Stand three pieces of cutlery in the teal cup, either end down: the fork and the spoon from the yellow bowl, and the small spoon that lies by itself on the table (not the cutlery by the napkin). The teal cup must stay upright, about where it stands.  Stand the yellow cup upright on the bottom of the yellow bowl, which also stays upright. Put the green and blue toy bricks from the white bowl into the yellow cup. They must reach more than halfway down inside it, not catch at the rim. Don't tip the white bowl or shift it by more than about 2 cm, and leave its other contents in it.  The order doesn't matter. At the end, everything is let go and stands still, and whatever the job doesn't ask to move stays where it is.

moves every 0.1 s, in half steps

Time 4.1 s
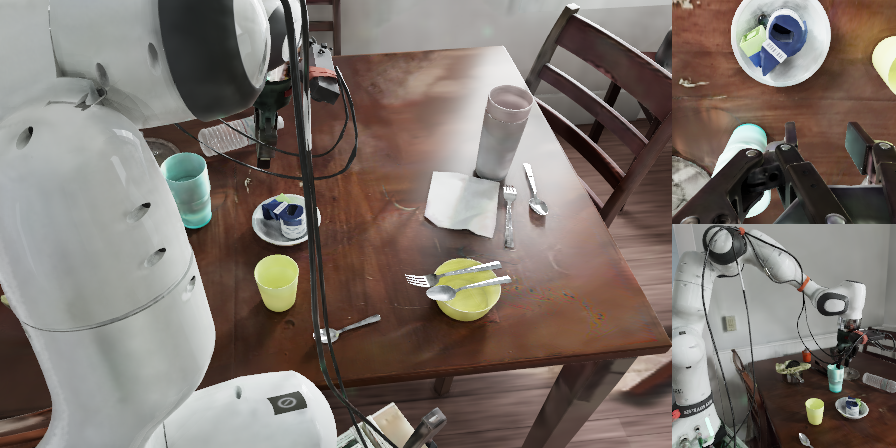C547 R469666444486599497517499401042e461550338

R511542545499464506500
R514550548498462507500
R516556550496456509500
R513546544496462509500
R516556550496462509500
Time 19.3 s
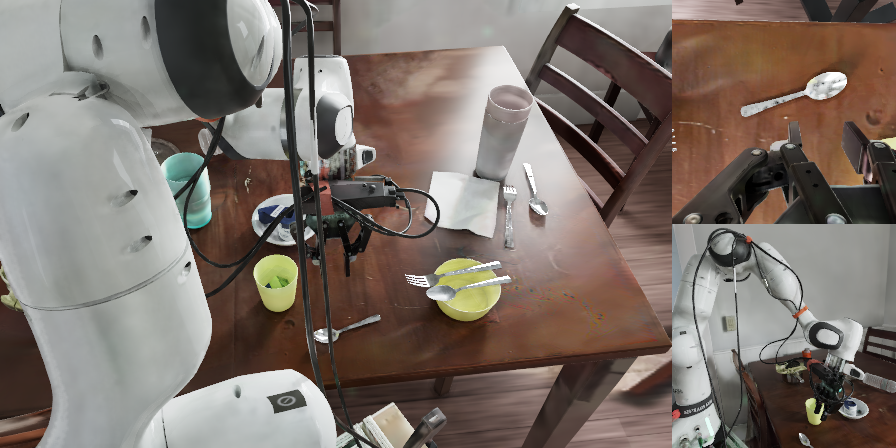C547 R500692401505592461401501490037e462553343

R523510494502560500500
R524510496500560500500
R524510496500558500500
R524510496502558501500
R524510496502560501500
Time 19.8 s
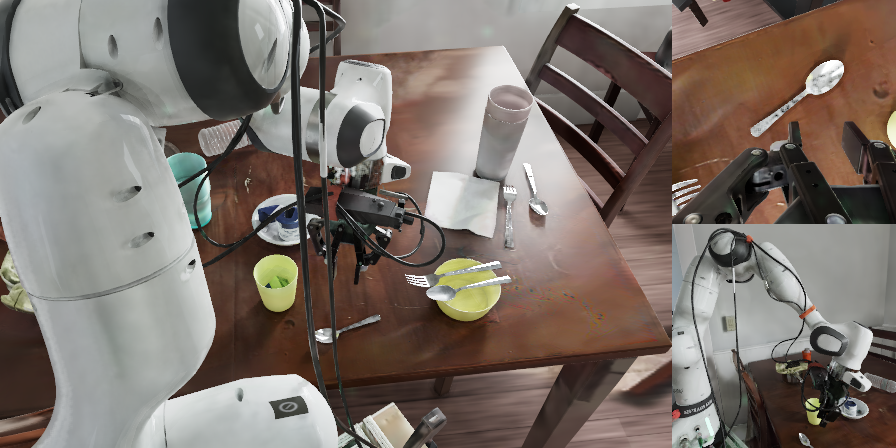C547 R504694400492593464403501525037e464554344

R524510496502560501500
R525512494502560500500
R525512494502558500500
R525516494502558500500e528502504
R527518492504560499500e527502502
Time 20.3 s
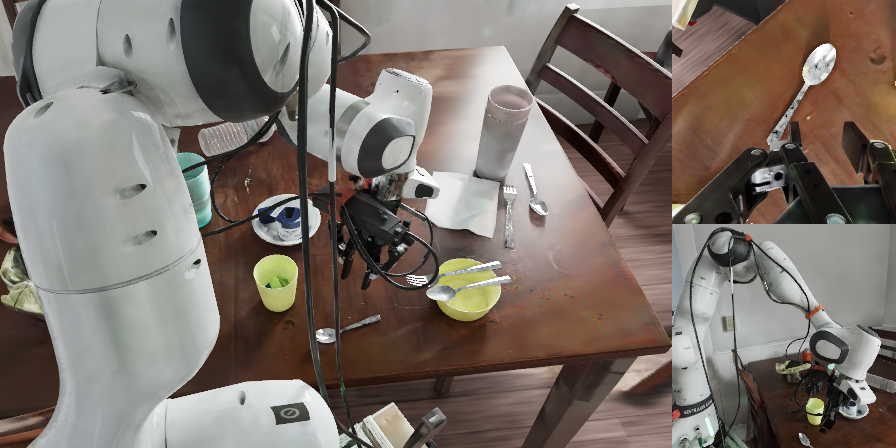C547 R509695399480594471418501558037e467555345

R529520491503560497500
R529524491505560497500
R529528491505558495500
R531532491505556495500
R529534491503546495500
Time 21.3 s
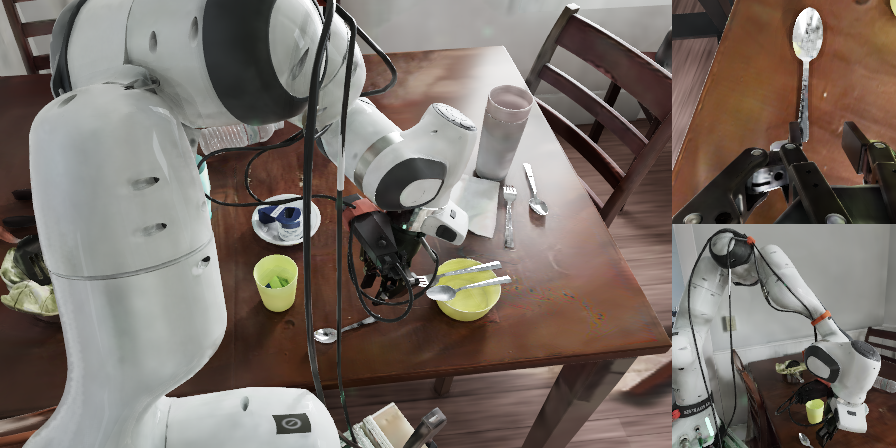C547 R515703398472595485454500589037e471557348

R515528494501510498500
R512524497501508498500
R510518500502506500500
R508512500504506499500
R509510502
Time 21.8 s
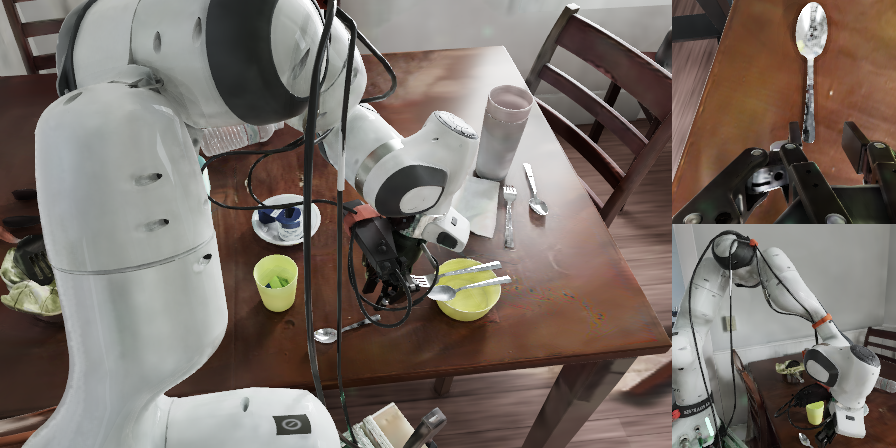C547 R516705397472595485456501590037e471558350

R509508502
R509508502
R506508499
R503506497
R501504498
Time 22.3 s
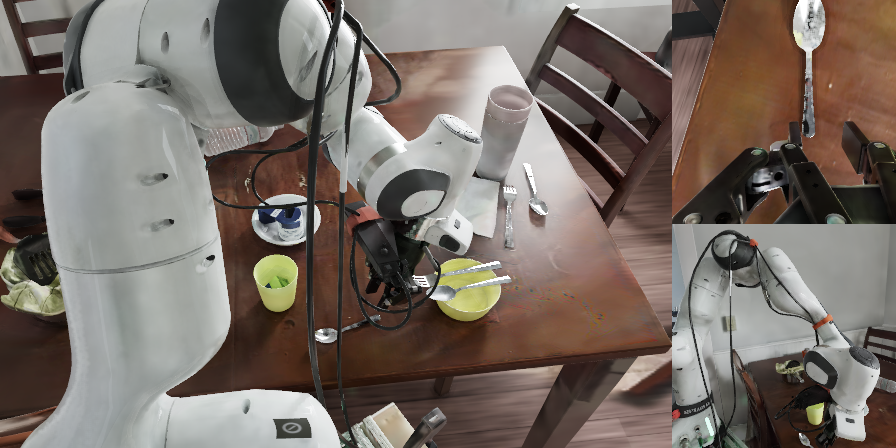C547 R517706397472595487458500591037e473558350

hold
hold
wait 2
R498520499
R498536499
R497546497
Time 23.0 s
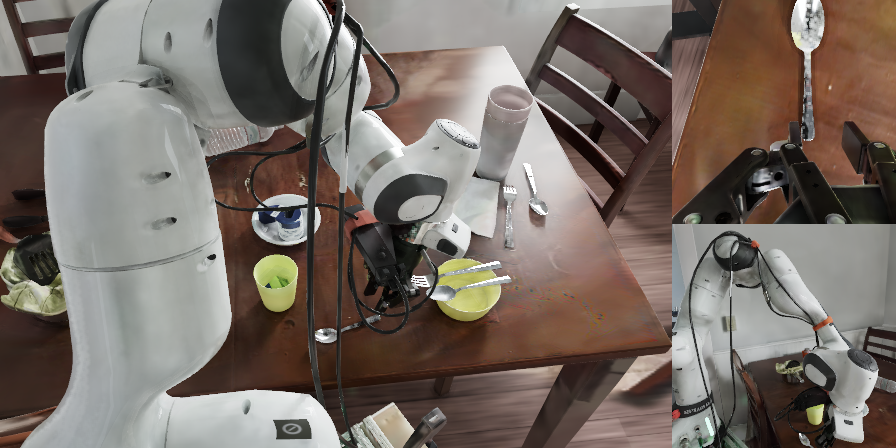C547 R516708397472595488459499591037e473559351

R501546496
R501540498
R502532501
R503526505
R504522507
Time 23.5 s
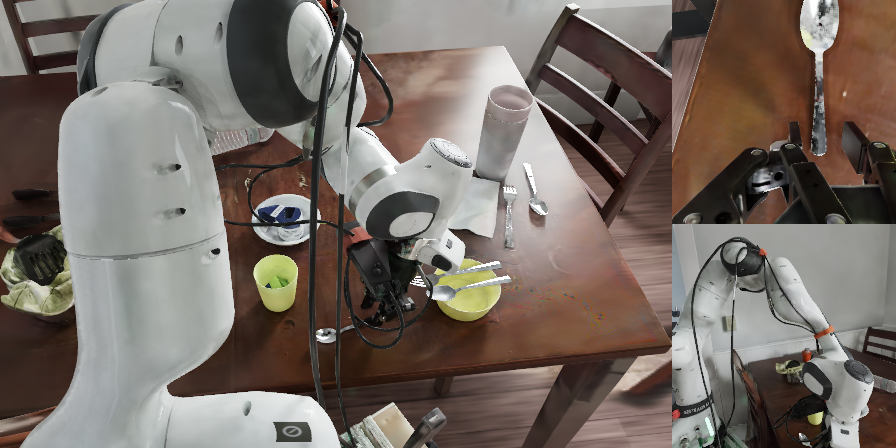C547 R515715396472595487458500591037e473563354

R504514509
R504512509
R504512509
R504512507
R503514505
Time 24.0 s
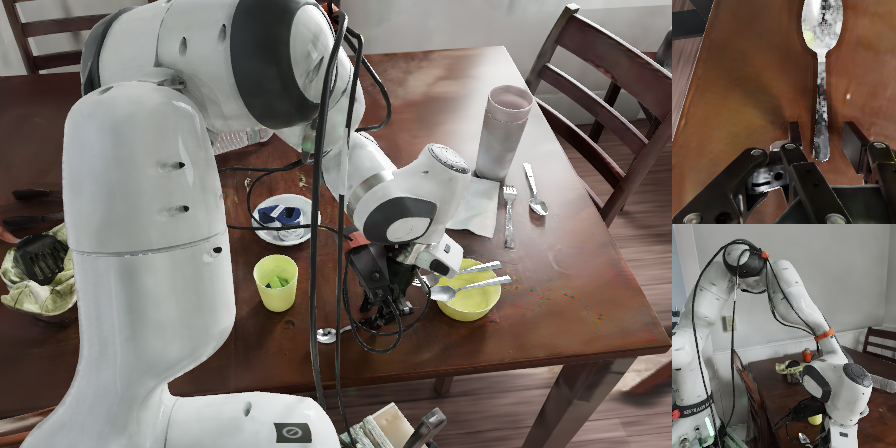C547 R515717395472595487458500591037e473564355

R505510505
R505508505
R506504507
R506502509
R504502509
R504502509
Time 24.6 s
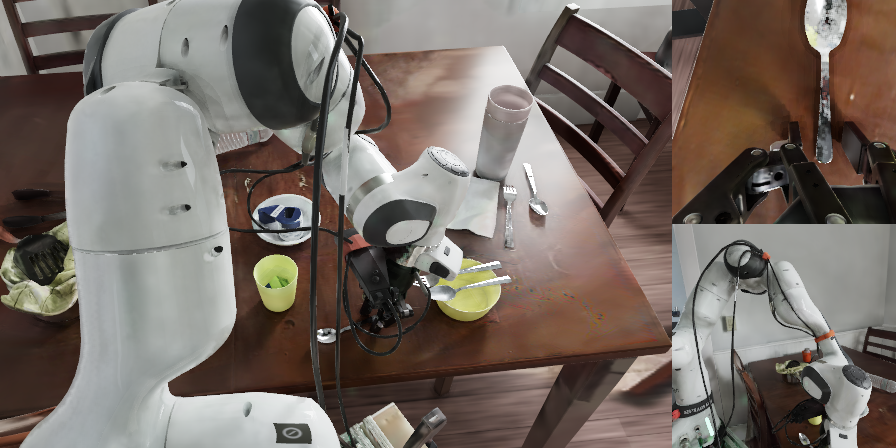C547 R515718395472595487458500591037e473565356

R504502507
R503502505
hold
hold
hold
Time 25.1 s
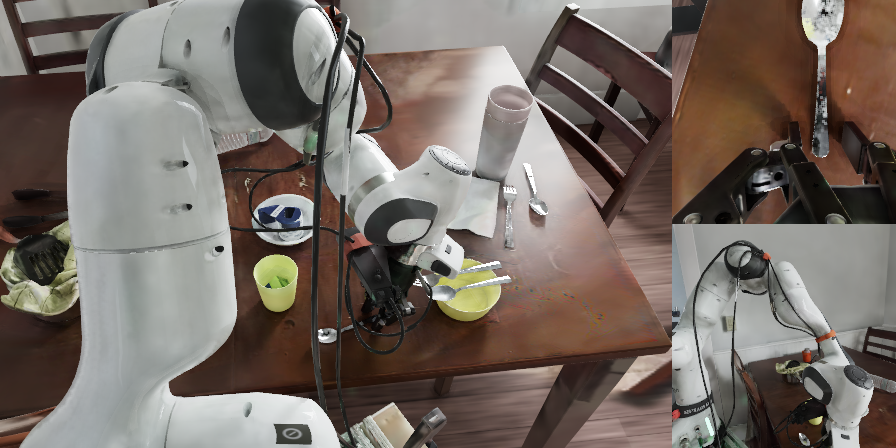C547 R516718396472595488458499591037e473565356

hold
hold
R498502499498500500463
R498502499498500500463
R498502499498500500466
R493498498498500500477
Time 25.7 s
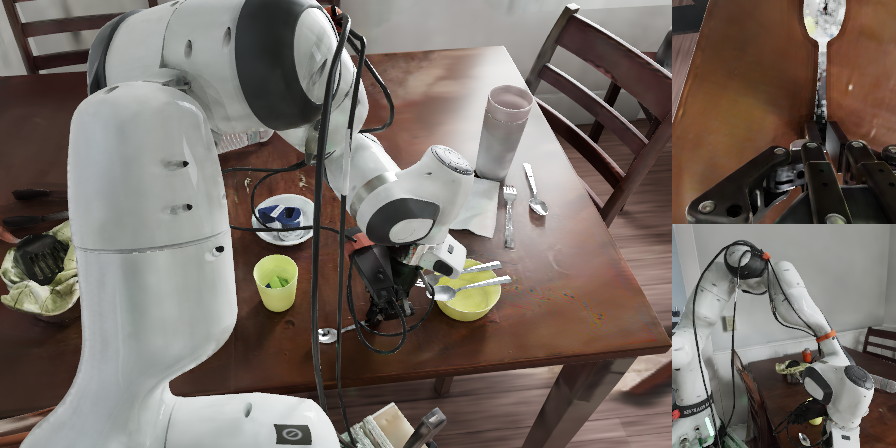C547 R517718396472595488458499591012e474565356

R493494496498500500487
R493494496498500500488
R493494496498500500488
R493494496498500500488
R493480496
R493468496
R491436498498498500490
R487406499500496500490
R477386508503490497490
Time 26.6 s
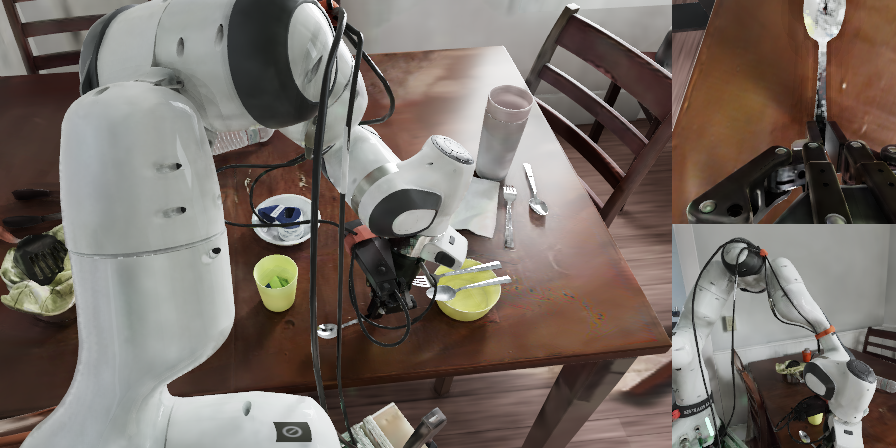C547 R517714397473595487456500590012e473563355

R464376511507484494490
R444390513510474491490
R430408515514466488490
R426426518517460486490
R431436521520458481490
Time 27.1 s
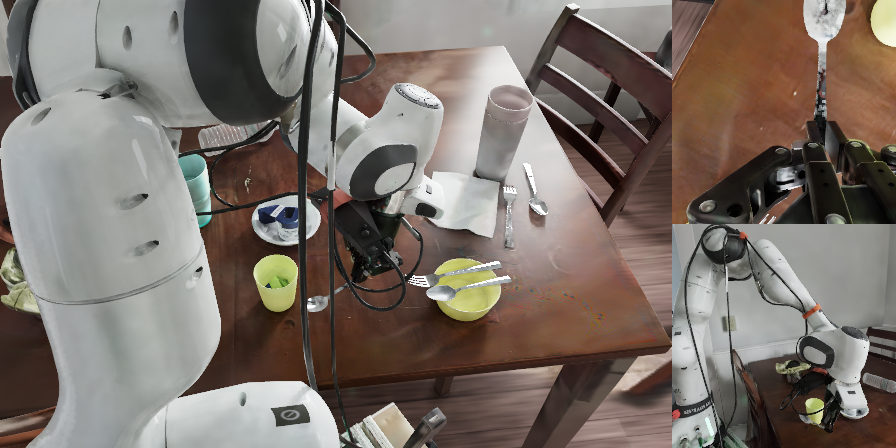C547 R509696405482598490436496577012e468552341

R435442522520456481490
R438442523522454480490
R439440527522454482490
R439440527524454482490
R439438529525452484490
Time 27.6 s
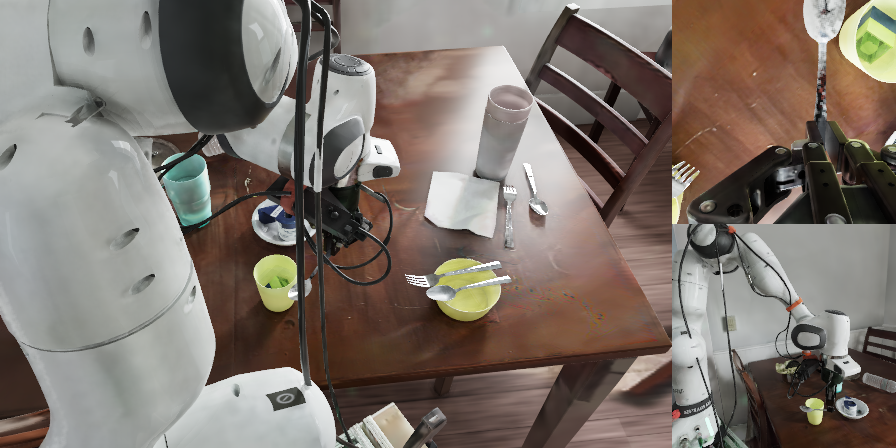C547 R498689412495600497417498556012e465546332

R437440527525452484490
R433438530526452488490
R430438533529454491490
R426436536532454494490
R423434539532452496490
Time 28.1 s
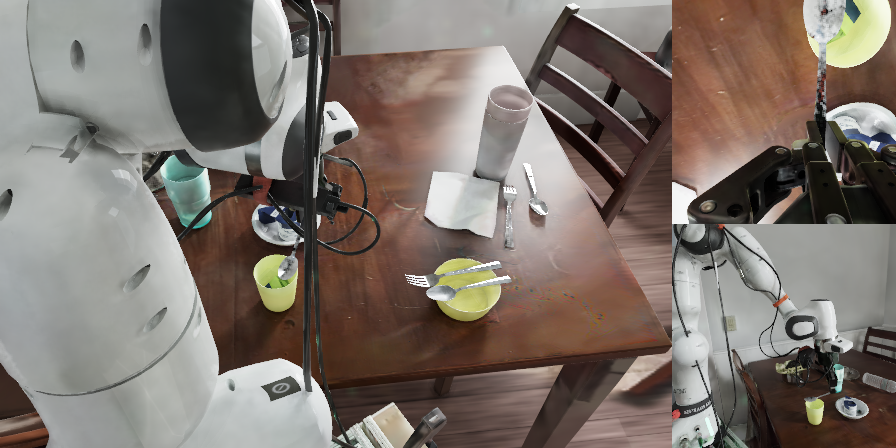C547 R486678422503599513403500526012e465542323

R421432539534450498490
R419430540535450500490
R419430540535450500490
R417432540535450502490
R419434540533454502490
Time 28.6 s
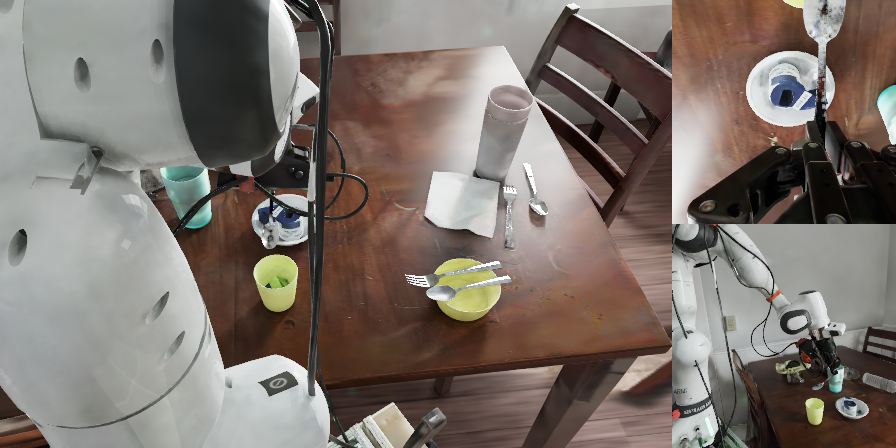C547 R473668431498595531400499498011e466540317

R421438539534456504490
R437452529528466504490
R438452533528468506490
R438450540528468506490
R442452541528472506490
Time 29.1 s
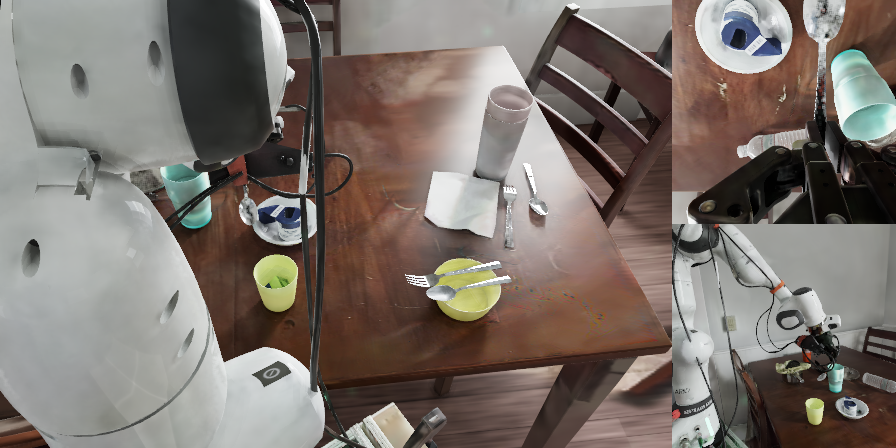C547 R459659439484587546404496473011e465540316

R439448547528472506490
R439450554530472505490
R446456550528474504490
R439464554528472506490
R432468558527470508490
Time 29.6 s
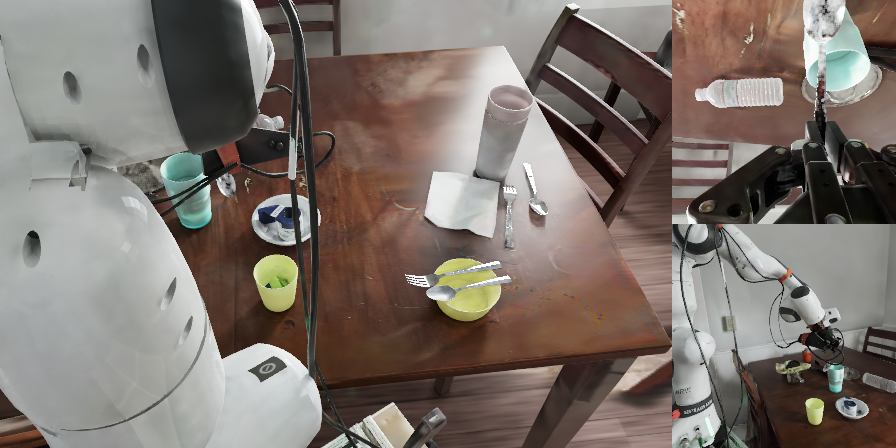C547 R447651447470577557410497457011e462541317

R439474556524474507490
R436482560527474508490
R431490564528474512490
R436496560525478510490
R446504558523480511490
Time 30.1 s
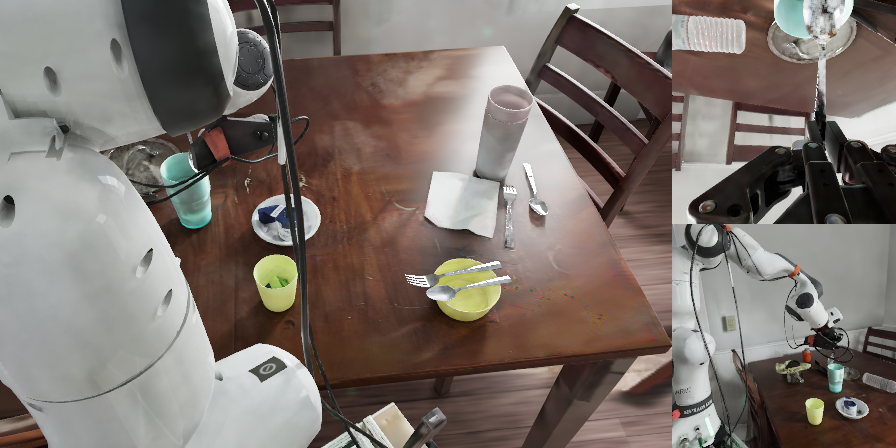C547 R435648455456565562417497444011e458543322

R455508552521484509490
R462508546518486508490
R470508540516490506490
R475506535514492505490
R485502524511494502490
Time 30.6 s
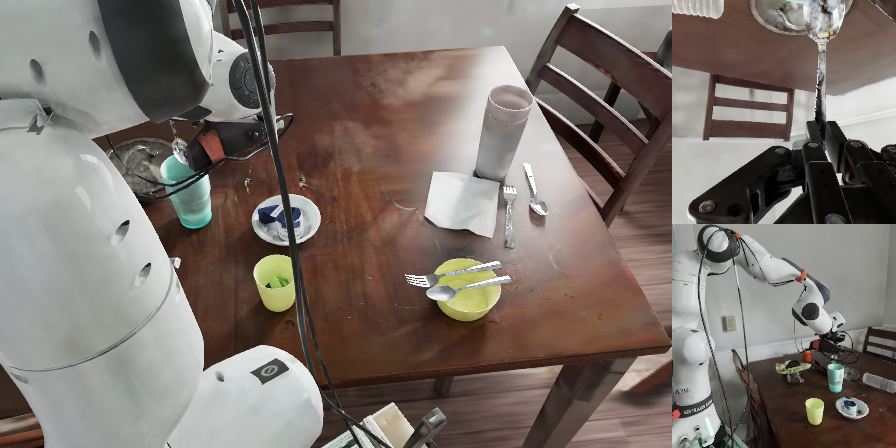C547 R426649462446555564423498436011e453546329

R490502519509496502490
R490500517509496502490
R490500517507496502490
R490502517507494502490
R490502517507494502490
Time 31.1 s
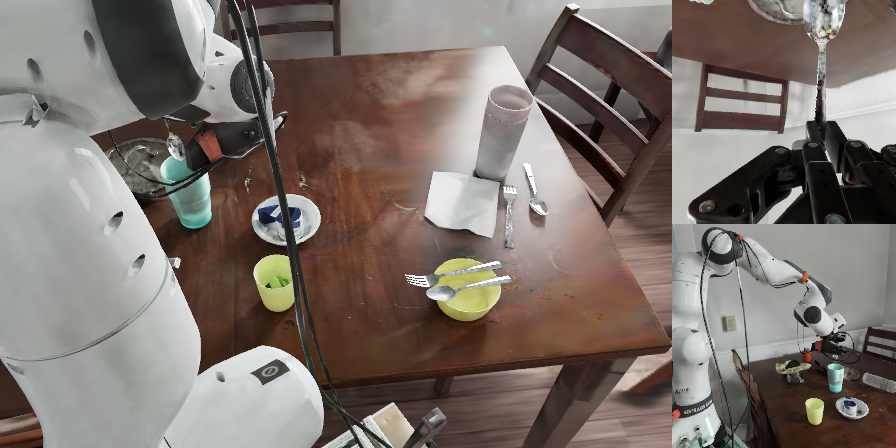C547 R423649465443552564425499434011e451548331

R492502516507496502490
R495502514506498501490
R498502509
R501500506
R503500503
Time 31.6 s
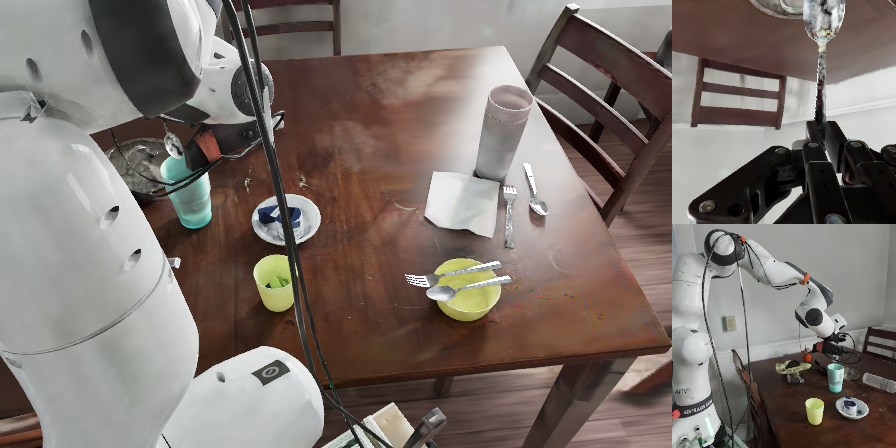C547 R422650466442550564426499433011e451549333

R503498503
R503498503
R503500503
hold
hold
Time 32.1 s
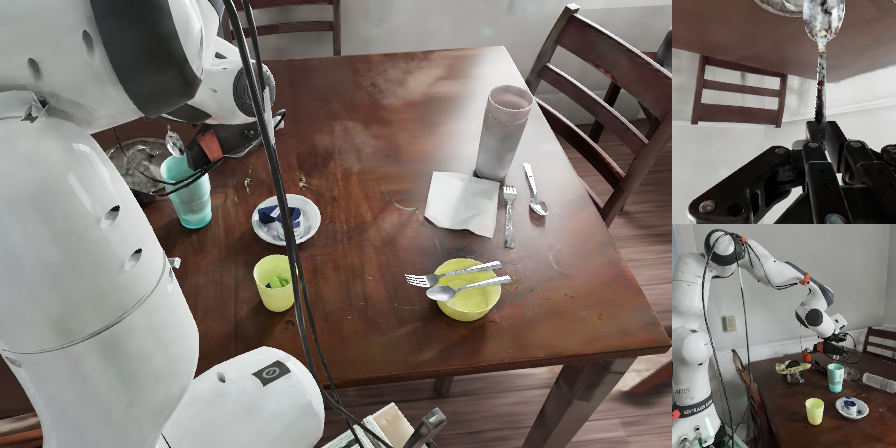C547 R422650466442549565426500433011e451549333

hold
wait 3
R501526504
R502554508
R503582505
R507600502
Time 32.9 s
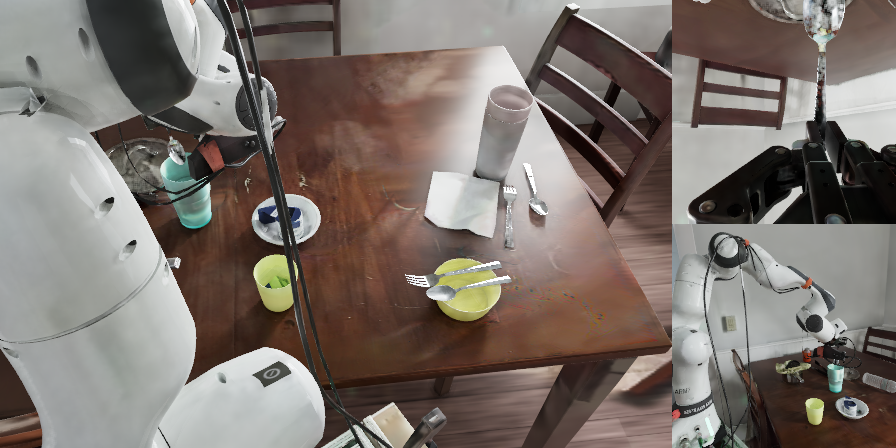C547 R422654467442549565426500433011e449550335

R506598501
R508596498
R508592498
R506582499
R506574499
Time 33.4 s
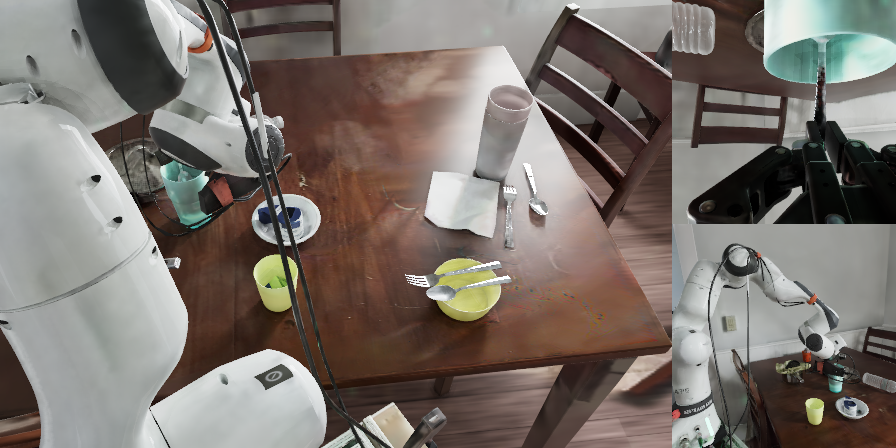C547 R424674465442549565426500433011e444558344

R506566499
R503548497
R503532495
R503516495
R502504493
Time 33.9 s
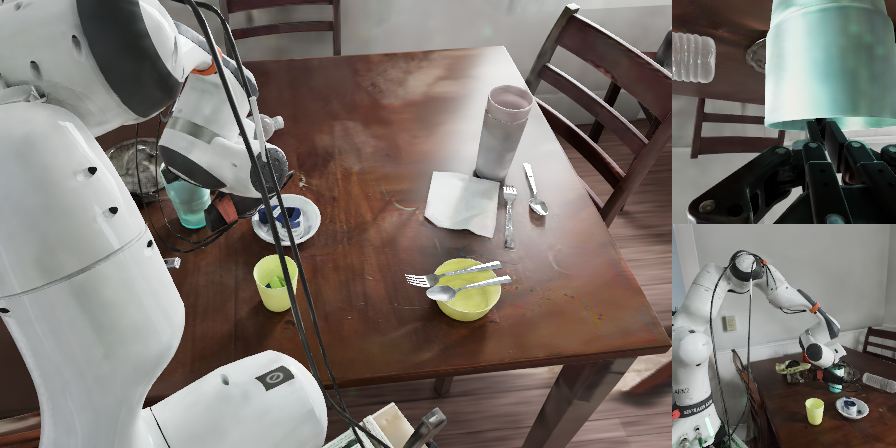C547 R424683465442549565426500433011e442563349

R502498493500500500514
R502498493500500500512
R500498492500500500512
R500498492
R506488484
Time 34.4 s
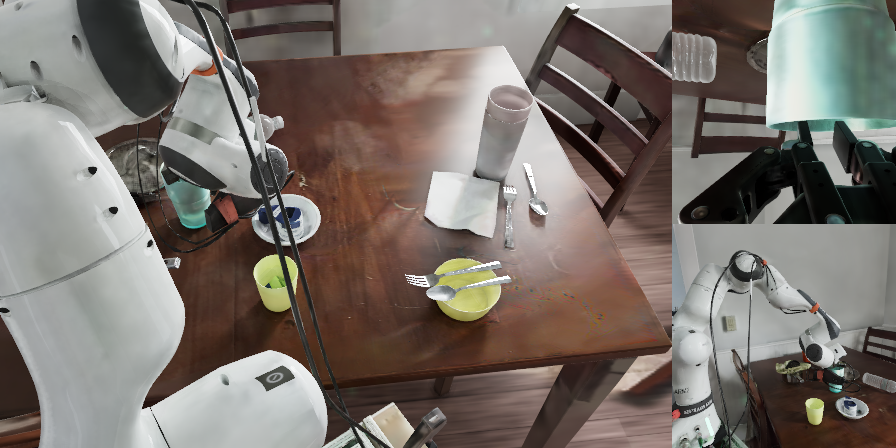C547 R425683465442549565426500433024e443562348

R511480479
R528464464498502500500
R544448450496506499500
R563442438489516498500
R576444430483524496500
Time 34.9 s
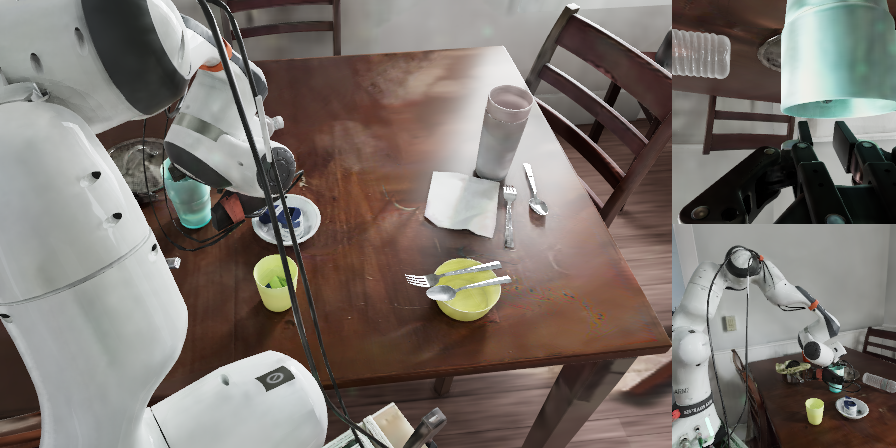C547 R431679462445550567422500437024e445559345

R582460429476536493500
R580474431470542495500
R577486436468546495500
R574494441468550495500
R577498445468552495500
